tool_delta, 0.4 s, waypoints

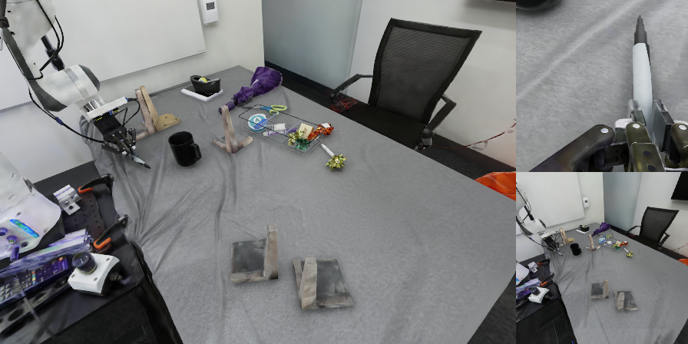R -495 577 750, 55 70 -45, -63 0 -78, 14. Camera 611, -4 68 74, 100 6 0

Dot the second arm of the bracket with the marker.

R493494504499499500487
